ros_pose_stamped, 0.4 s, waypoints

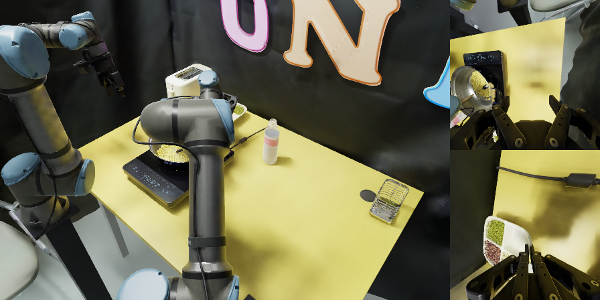R 773 168 52, 41 15 -90, -85 -30 -43, 6. L 437 437 225, 1 -26 -96, 0 96 -26, 87. Camera -120 -666 912, 56 52 -65, 67 -75 -2
right_pose: {position: {x: 0.7725, y: 0.1682, z: 0.0524}, orientation: {x: -0.797, y: 0.561, z: -0.128, w: 0.181}}
right_gripper: {position: 0.0058}
left_pose: {position: {x: 0.4370, y: 0.4366, z: 0.2249}, orientation: {x: -0.002, y: 0.991, z: -0.132, w: 0.002}}
left_gripper: {position: 0.0873}

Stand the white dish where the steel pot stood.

right_pose: {position: {x: 0.7237, y: 0.1660, z: 0.2018}, orientation: {x: -0.856, y: 0.466, z: -0.106, w: 0.196}}
right_gripper: {position: 0.0000}
left_pose: {position: {x: 0.4370, y: 0.4368, z: 0.2250}, orientation: {x: -0.002, y: 0.991, z: -0.132, w: 0.002}}
left_gripper: {position: 0.0872}
